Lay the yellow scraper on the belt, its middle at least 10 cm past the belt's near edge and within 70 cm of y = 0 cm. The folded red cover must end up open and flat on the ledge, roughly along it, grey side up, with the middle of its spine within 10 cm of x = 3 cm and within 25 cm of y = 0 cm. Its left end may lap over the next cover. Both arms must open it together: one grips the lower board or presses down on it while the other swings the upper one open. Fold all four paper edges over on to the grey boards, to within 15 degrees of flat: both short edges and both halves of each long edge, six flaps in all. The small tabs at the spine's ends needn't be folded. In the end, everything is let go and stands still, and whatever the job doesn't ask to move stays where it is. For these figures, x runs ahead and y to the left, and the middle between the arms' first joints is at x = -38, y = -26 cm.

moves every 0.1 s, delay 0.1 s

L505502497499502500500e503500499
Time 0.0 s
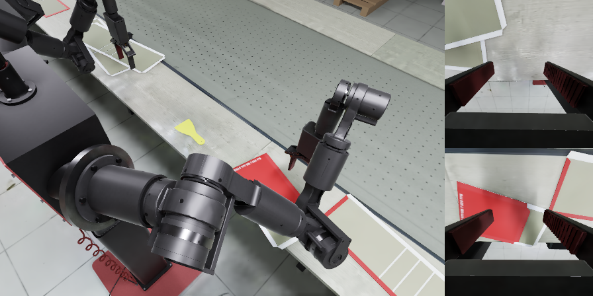C553 R568696366501600500572500430087e554665316 L396697512499600499568500426088e352668505

L520506489497508500500e513501497
L539512476495516499500e525502494
L556516462494523499500e536501490
L568518450494528499500e546499486
L575519438494533498500e553497481
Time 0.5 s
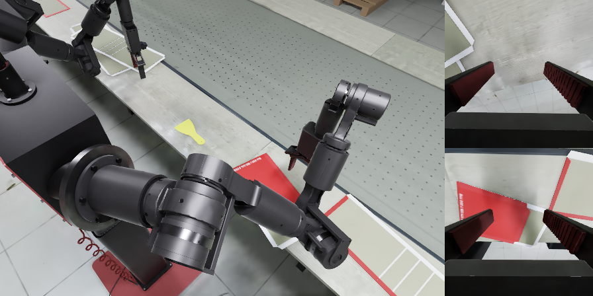C553 R568696366501600500572500430087e554665315 L419703497499600491538492408088e365668500

L577519429495536497500e557494476
L575518423496538497500e559489471
L570517421499538497500e559484468
L564515422502537497500e556481465
L555514428504536497500e551478464
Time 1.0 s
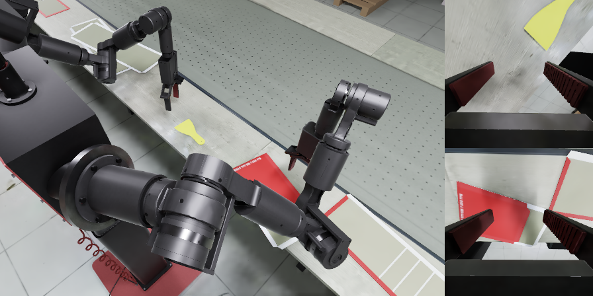C553 R568696366501600500572500430087e554665315 L459714453496599488459488410088e394662484

L547512436505532496500e543478464
L539510448506527496500e535479467
L531507460506522496500e527481472
L523505473506516497500e519485478
L513502486504509498500e511491487
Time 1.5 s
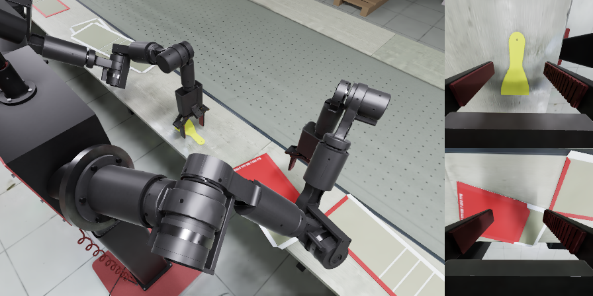C553 R568696366501600500572500430087e554665315 L475719430500600498425498434088e409655471

L505500496e504496495
L502500502
L501500503
L501500503
L501499503
L501499503
hold
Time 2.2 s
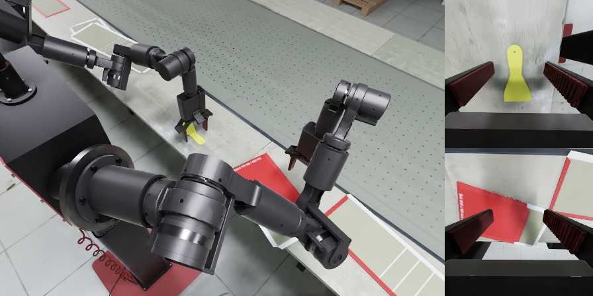C553 R568696366501600500572500430087e554665315 L477719429500600499423500437088e412653468

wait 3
L500501501500499501460
L500502501500499501460
L501502501500500500468
L501502501500500500488e501492510
L501502502e502490512
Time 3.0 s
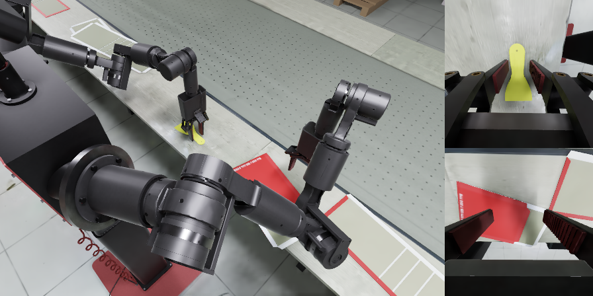C553 R568696366501600500572500430087e554665315 L477720429500600499424499436042e412652469

L501501505
L501502503500499500500
L501502501
L501502501e501493507
L501502501500499500500e501492509
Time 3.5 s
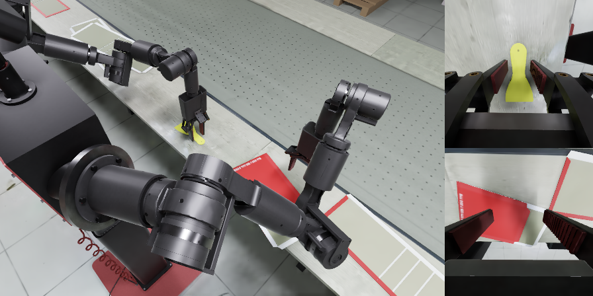C553 R568696366501600500572500430087e554665315 L477721430500600499424499435044e413650472

L501501504
L501502503
L501502502
hold
L500502500e501493506
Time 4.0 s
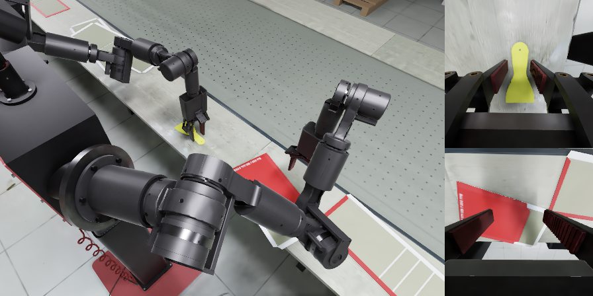C553 R568696366501600500572500430087e554665315 L478721431500600499424500435044e413648474

L500502500e501492507
L501502502
L500502501
L500502500
L500503500
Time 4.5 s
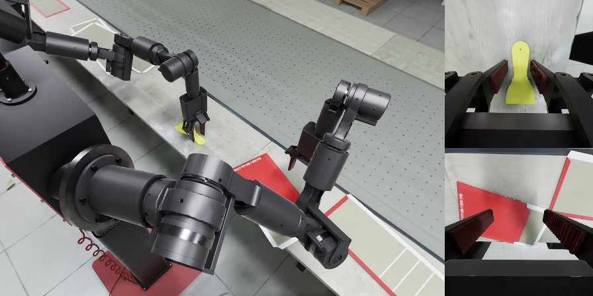C553 R568696366501600500572500430087e554665315 L478722431500600499424500435044e413646475

L500502500
L500502500e501494505
L500503500e501493506
L500502501
L500500500
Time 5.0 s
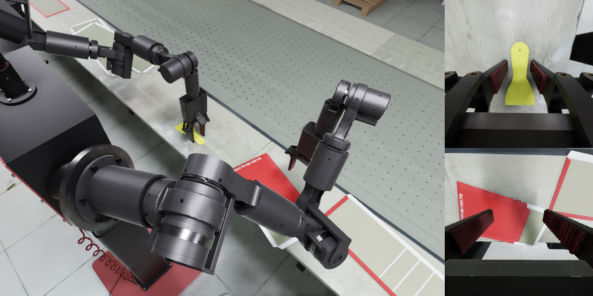C553 R568696366501600500572500430087e554665315 L478723431500600500424500435044e413645476

hold
hold
L500499501
L499498501
hold
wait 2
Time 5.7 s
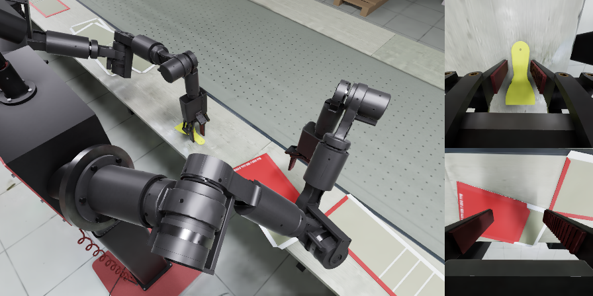C553 R568696366501600500572500430087e554665315 L478723431500600500424500435044e413645477

L500500500500499500495
L500499500500499500495
L500499500500499500490
L500499500500499500490
L500499500500500500490
L500500500500500500493
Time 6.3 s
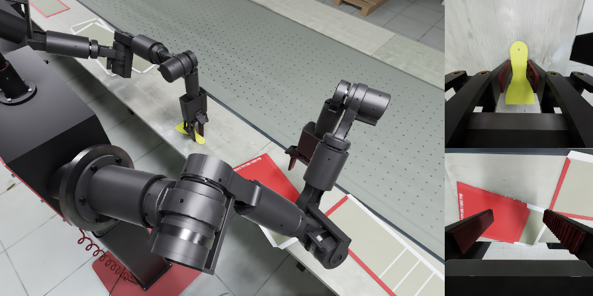C553 R568696366501600500572500430087e554665315 L478723431500600499425500434031e414644477

L500493500500500500494
L500485500500500500495
L501471500500500500495e507481506
L501459500500500500505e509475506
L502454501
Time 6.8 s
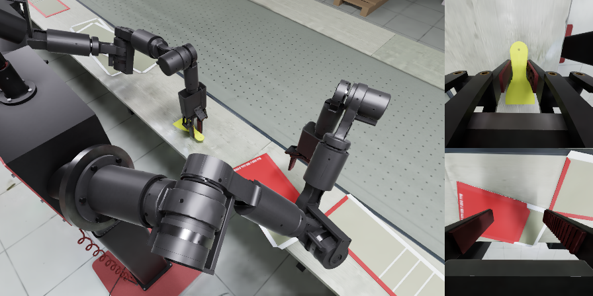C553 R568696366501600500572500430087e554665315 L477712431499600500425499434030e416639478

L502454500
L501473500
L501493500
hold
hold
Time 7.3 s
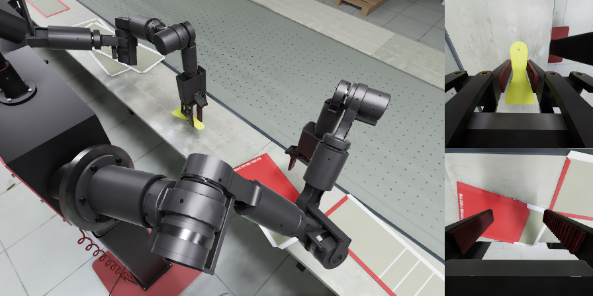C553 R568696366501600500572500430087e554665315 L478700431500600499424500434030e418632479

L503501504e499500503
L512504517499499498500e496500508
L524509534498499497500e493500515
L532514553498498496500e490499521
L536516571499497494500e486499525
L535517589501498493500e484499528
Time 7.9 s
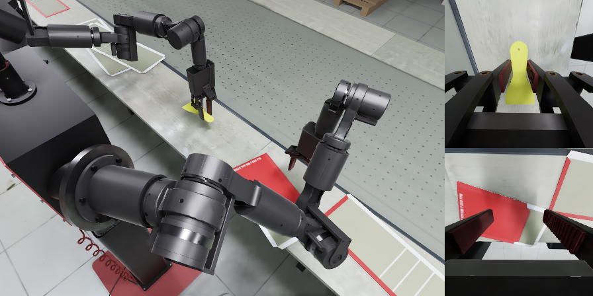C553 R568696366501600500572500430087e554665315 L491705451507600497424503435030e414632487

L531517602502498493500e482498529
L524515612504497492500e481497528
L515512615506497493500e480497527
L505509610507497494500e481496523
L497506597507497495500e482497520
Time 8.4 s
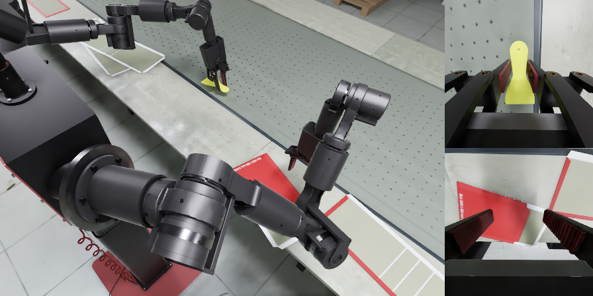C553 R568696366501600500572500430087e554665315 L502713507520598505426519435030e405631499

L493504576506498497500e486498515
L494502546504499498500e492499509
L497500518e496500504
L499500503
hold
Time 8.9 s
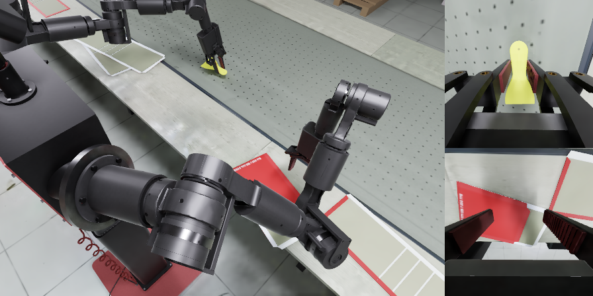C553 R568696366501600500572500430087e554665315 L500714529523597512428525436030e400630505

hold
hold
L500505501
L500510500
L500510500
L500508500
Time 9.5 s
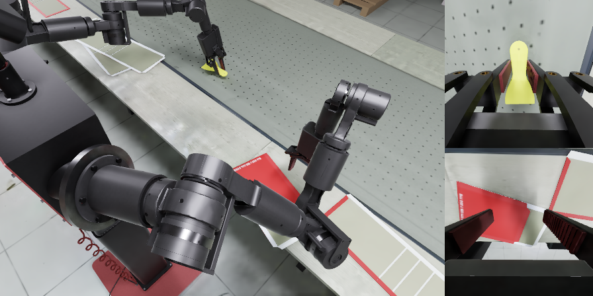C553 R568696366501600500572500430087e554665315 L500716529524597511428525436030e400631505

L500505500
L500503500
L500502500500500500516
L500501500500500500516
L500500500500500500513
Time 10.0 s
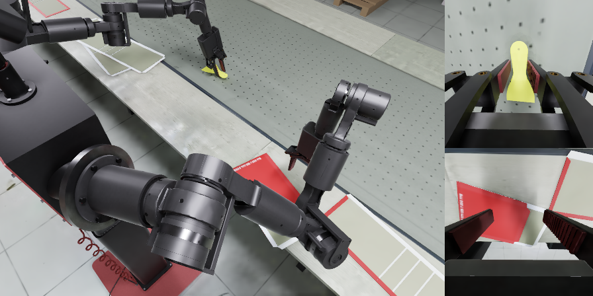C553 R568696366501600500572500430087e554665315 L501718529524597511428525436042e400632504

hold
hold
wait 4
L500493500
L500485500
L500468500500500500495
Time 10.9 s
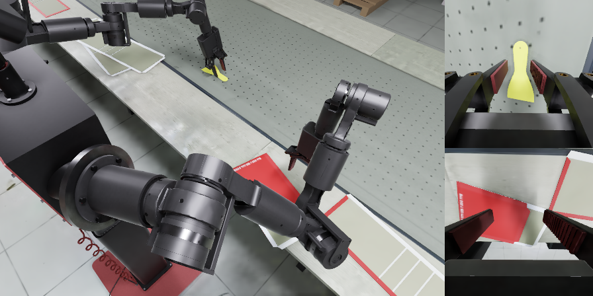C553 R568696366501600500572500430087e554665315 L500716529523597512428525436044e401630504

L501454500500500500495
L501448501500500500490
L501448501500499500490
L502469501500500499490
L502490500500500499490
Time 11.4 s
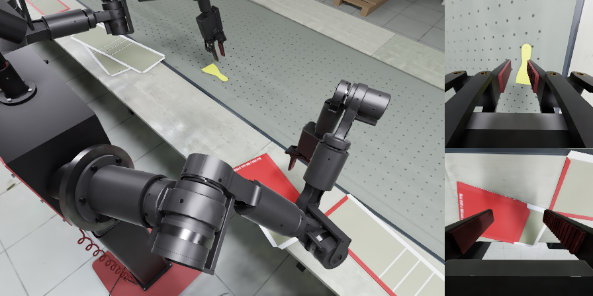C553 R568696366501600500572500430087e554665315 L501693529524596511427525436028e402622506

L500500500500500500490
L500500500500500500490
L500500500500500500491
L500500500500500500492
L500500500500500500494
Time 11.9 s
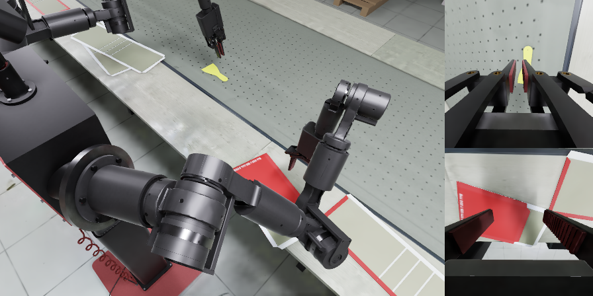C553 R568696366501600500572500430087e554665315 L501693529524596511428525436005e402621506

L500500500500500500495
hold
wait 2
L501500499e501500499
L503502496500498499505e502501498
L507504492499496499500e503502497
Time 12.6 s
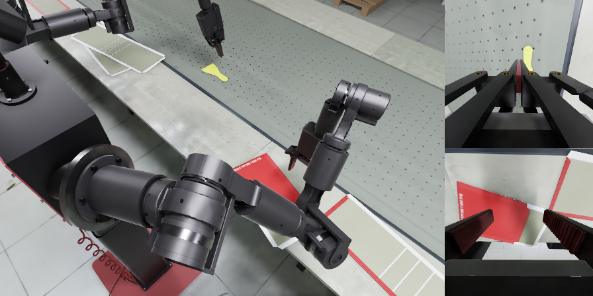C553 R568696366501600500572500430087e554665315 L501693529524596512429525434000e403621506

L512506486498496498500e506502494
L516508481498494497500e506504493
L518509476498493497500e507505491
L521511471497493496500e509506489
L524512467497492495500e509507488
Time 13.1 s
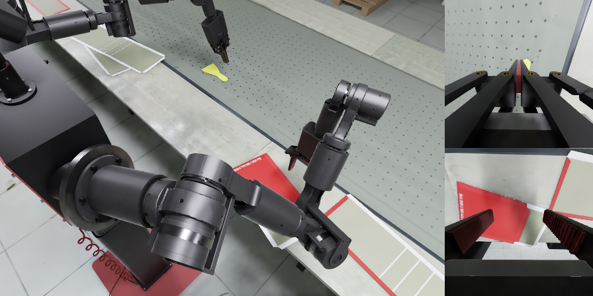C553 R568696366501600500572500430087e554665315 L509697518528596511440526424000e406623502

L525513463496491495500e510508486
L526513458495491495500e511508484
L526514453494490494500e511509483
L526515448493489494500e510509482
L526516445492489494500e511509480
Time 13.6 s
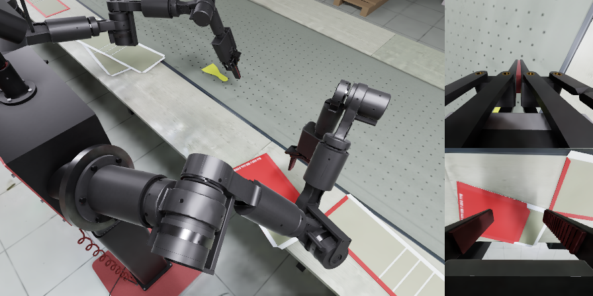C553 R568696366501600500572500430087e554665315 L523704496536593507461522411000e411627494

L525515440491489494500e511509479
L523514437490489494500e511510478
L521514433489489495500e510510477
L519513431488490495500e510509476
L517512428487490495500e508510476
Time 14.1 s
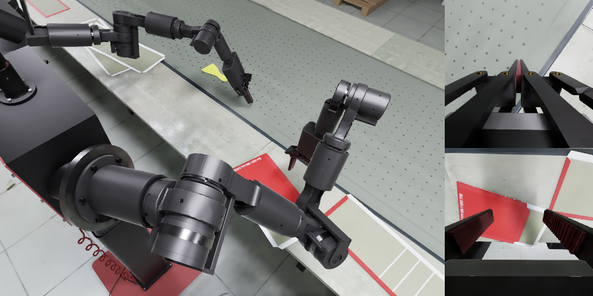C553 R568696366501600500572500430087e554665315 L535711463545589498485505401000e416632483

L513512427487490496500e508509476
L510511424487490497500e507509475
L507509425486491497500e506509475
L504507425485492498500e505508477
L501506427485492499500e505507476
